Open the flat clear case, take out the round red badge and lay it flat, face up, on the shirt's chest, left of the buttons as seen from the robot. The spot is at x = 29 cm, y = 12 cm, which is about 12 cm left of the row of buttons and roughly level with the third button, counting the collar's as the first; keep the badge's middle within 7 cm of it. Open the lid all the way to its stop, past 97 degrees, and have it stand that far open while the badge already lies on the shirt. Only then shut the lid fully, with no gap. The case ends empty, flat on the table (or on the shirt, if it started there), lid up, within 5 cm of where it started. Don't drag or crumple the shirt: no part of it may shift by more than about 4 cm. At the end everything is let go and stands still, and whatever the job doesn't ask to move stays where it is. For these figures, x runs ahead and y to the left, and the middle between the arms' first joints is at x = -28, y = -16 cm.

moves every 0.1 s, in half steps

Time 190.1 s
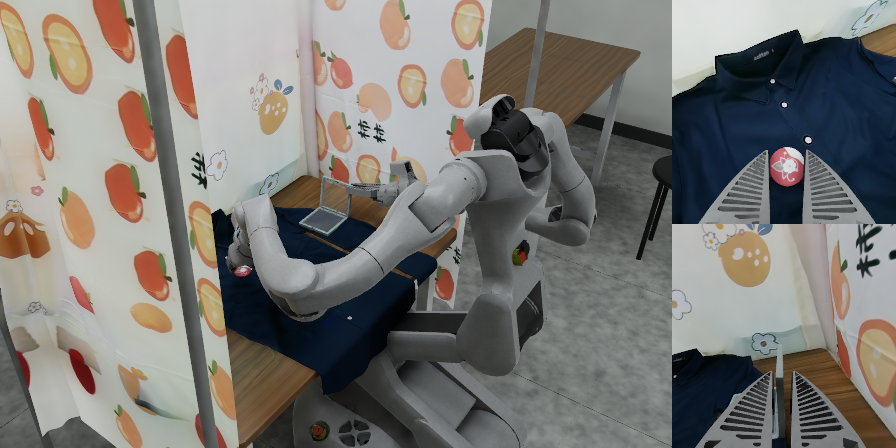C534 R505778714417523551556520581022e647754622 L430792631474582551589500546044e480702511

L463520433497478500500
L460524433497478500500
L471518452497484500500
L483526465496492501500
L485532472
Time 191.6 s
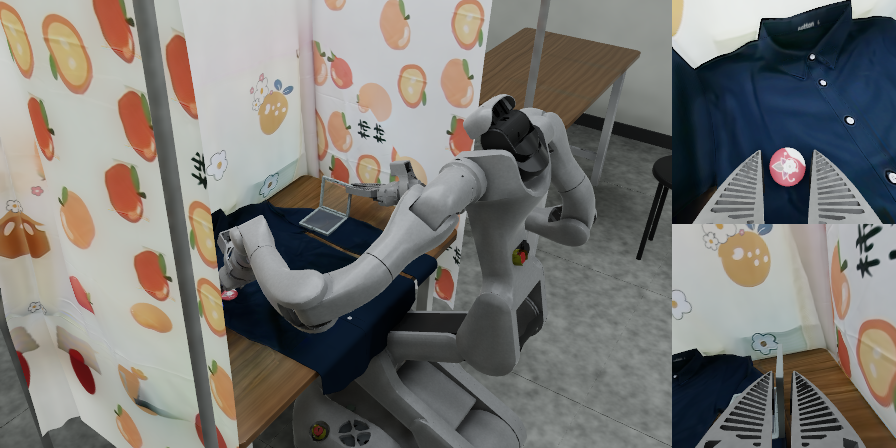C534 R505778714417523551556520581022e647754622 L423801619468583547582500557063e483704506

L499504496
L499502496
L499502496
L506474491
L513448484
L521428471
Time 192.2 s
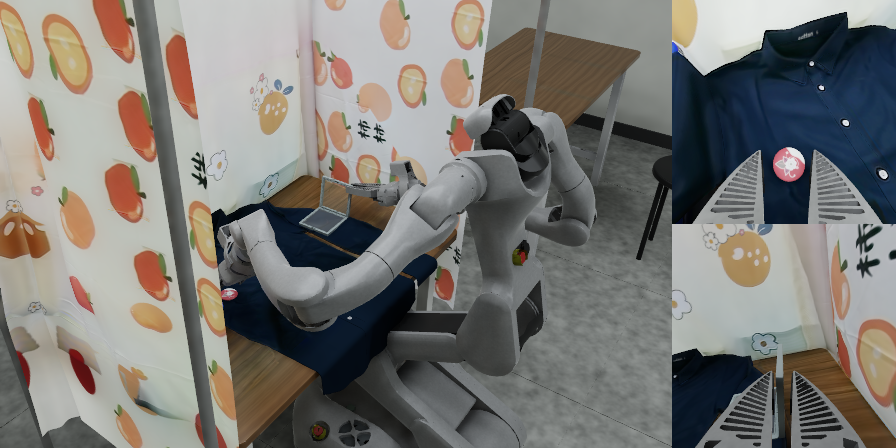C534 R505778714417523551556520581022e647754622 L424793616468582547582500557063e485700503

L529426458e531456456
L526446460e530474462
L535486466
L523500481
L507500493
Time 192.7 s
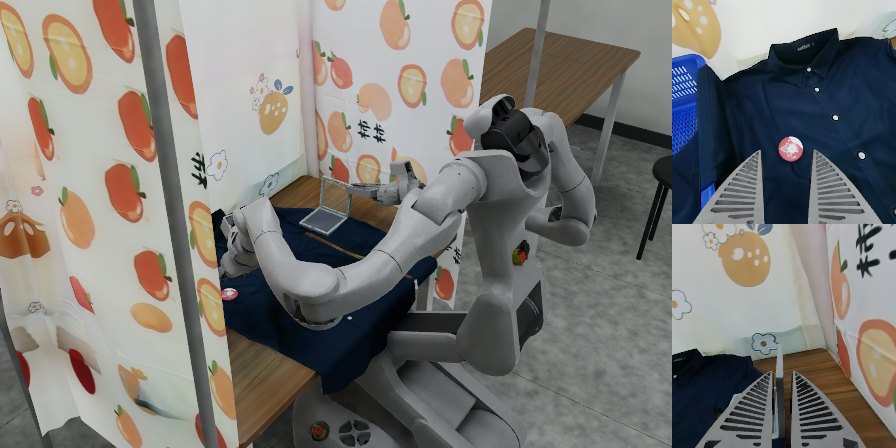C534 R505778714417523551556520581022e647754622 L427783609468583545582501557063e489693497

L507500503e503508498
L506496505e503510498
L507502503
L504502502
L504500502
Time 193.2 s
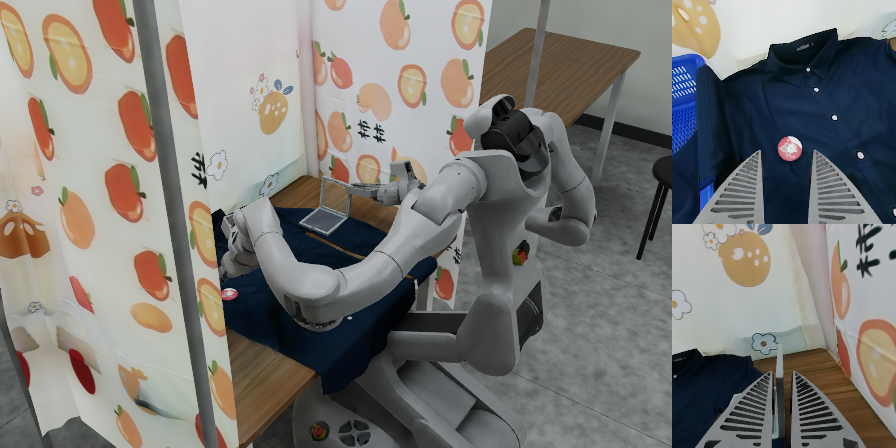C534 R505778714417523551556520581022e647754622 L428783609468583546582501557063e489693497

hold
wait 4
R500500500500500500495
R500500500500500500495
R500500500500500500494
R500500500500500500494
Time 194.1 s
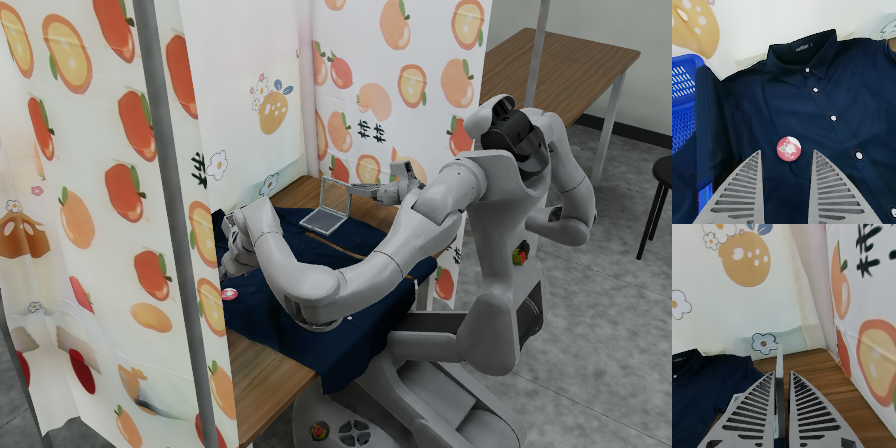C534 R505778714417523551556520581015e647754622 L428783610468583546582500557063e489694497

R500500500500500500494
R500500500500500500495
R500500500500500500495
R500500500500500500495
R500500500500500500495
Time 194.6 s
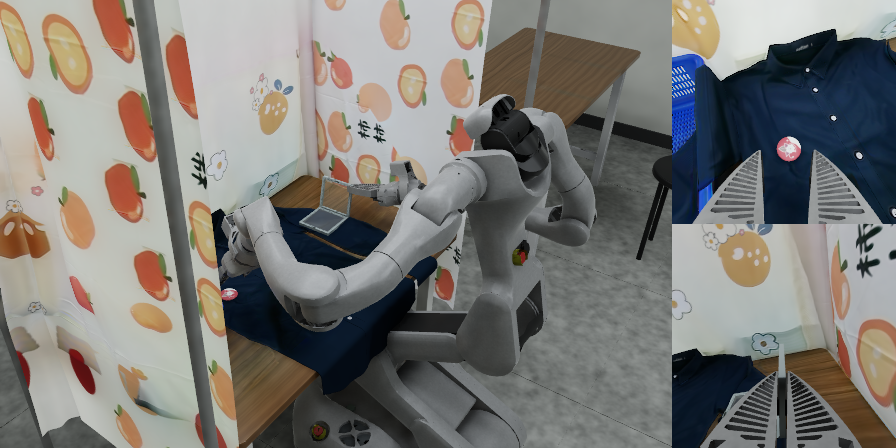C534 R505778714417523551556520581009e647754622 L428783610468583546582500557063e489694497

R500500500500500500495
R494498487513500491507
R488496476526498482500
R486498470531496478500
R485500472533496477500
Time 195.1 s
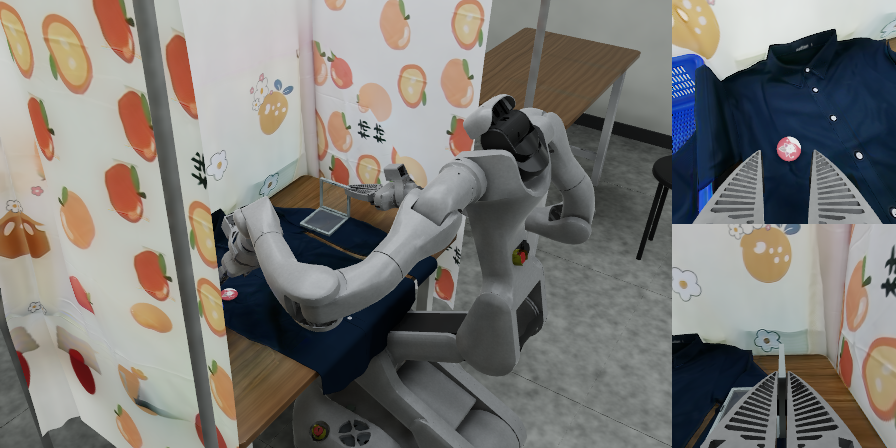C534 R503777710420523555556499583009e648754624 L428783610468583546582500557063e489694497

R483502473533498477500
R482504474531500478500
R480508472529500479500
R479510471526500482500
R475518464515500487526
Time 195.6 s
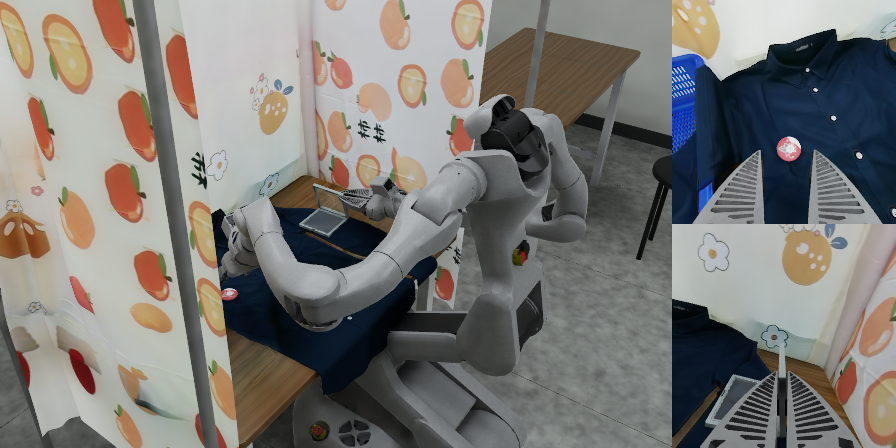C534 R498779702423523560553468579014e646755627 L428783610468583546582500557063e489694497

R472524456506502491526
R469528456492504496516
R467534457482504498500
R470540465478504501500
R475544468480504499500
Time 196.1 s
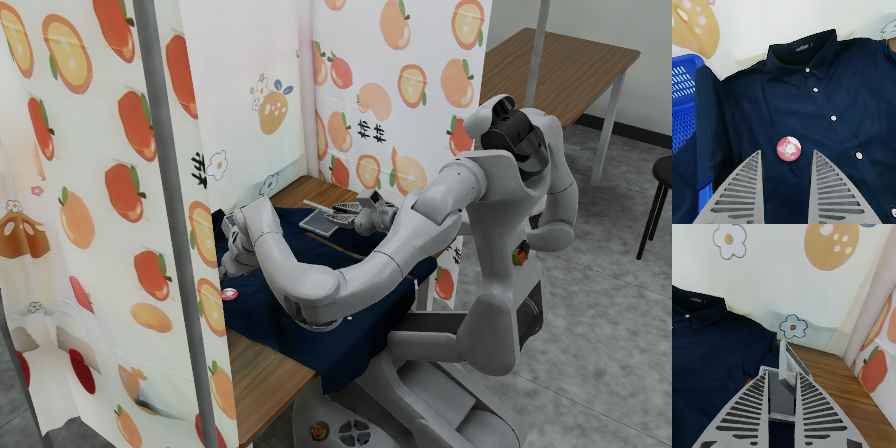C534 R491787691425531559553474581033e638758622 L428783610468583546582500557063e489694497

R483544475484504499500
R486542480488502496500
R489536488493502497500
R493530493e488500486
R497524495
